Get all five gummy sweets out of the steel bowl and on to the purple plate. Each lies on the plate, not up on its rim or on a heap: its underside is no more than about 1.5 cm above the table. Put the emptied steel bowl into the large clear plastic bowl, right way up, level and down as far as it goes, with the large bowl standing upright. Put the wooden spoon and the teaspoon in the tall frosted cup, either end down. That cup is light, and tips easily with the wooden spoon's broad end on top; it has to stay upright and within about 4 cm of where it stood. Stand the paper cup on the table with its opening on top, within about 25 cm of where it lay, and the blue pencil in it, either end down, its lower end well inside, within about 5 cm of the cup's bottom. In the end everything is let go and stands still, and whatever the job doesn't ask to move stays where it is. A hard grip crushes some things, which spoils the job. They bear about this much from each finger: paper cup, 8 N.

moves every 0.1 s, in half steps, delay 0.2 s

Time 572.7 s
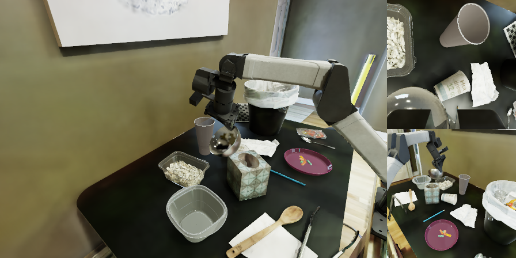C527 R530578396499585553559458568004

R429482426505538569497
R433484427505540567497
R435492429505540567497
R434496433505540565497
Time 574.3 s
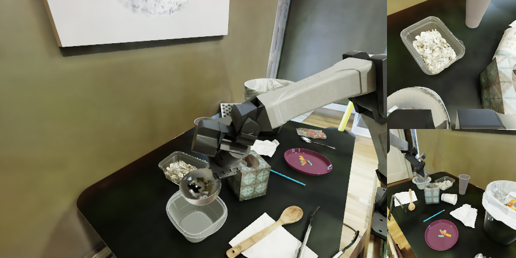C527 R515596356478573564595502530004

R473478485501510528497
R475480485499508526497
R476482483499508526497
R478484484500506524497
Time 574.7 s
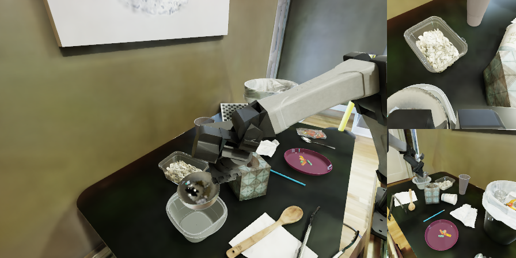C527 R514597354477572565596505529004

R477482488500506522497
R479480492498506522497
R478478496498506522497
R478480498498506520497
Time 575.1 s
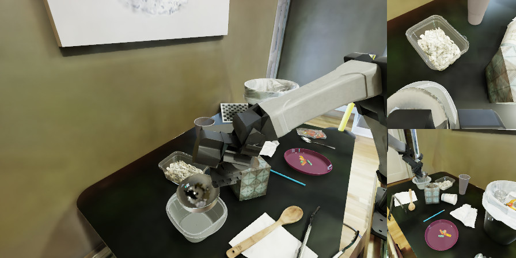C527 R513597352476571566596506528004

R480480498498506520497
R480480498498506520497
R482480498498504518497
R486478499501502514497
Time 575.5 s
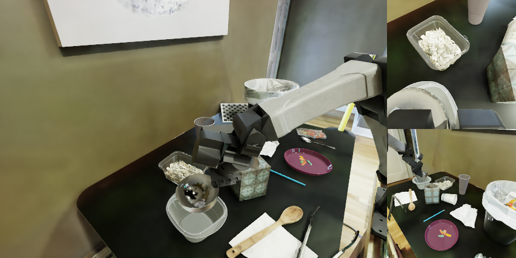C527 R513598352475571566596509527004

R488478499501502510497
R492482499501500508497
R498494498
hold
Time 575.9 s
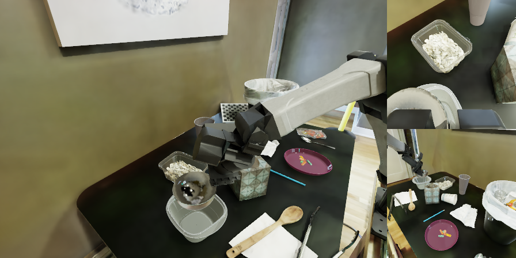C527 R511595352471569566596515525004

R504504498
R504506500
R504506500
R504506500
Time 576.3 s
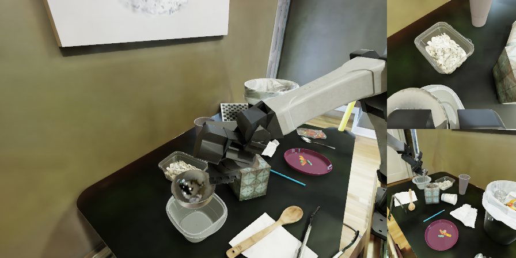C527 R511595352470569566595516526004

R504506500
R504504500
R502504500
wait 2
R494512499500496500497
R486522501500494504497
R484542502500492504497
R484558502498490504497
R488566503498492502497
R490566503496494500497
R488554499496494500497
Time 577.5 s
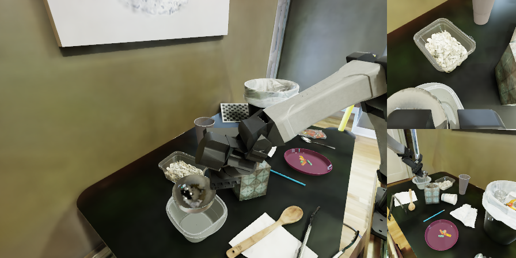C527 R511601352468568566594517529004

R488556499496496498497
R492562499494496495497
R496560500494496495497
R500560498495496493497
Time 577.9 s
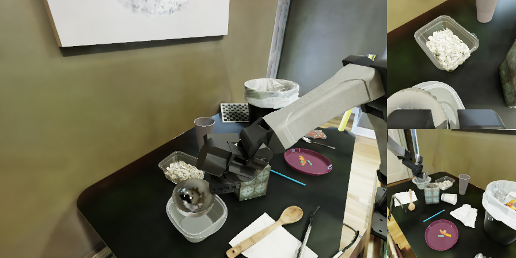C527 R510604352465567566593519530004

R498558498495498493497
R496556500494498495497
R496552500494498495497
R500552498495498493497
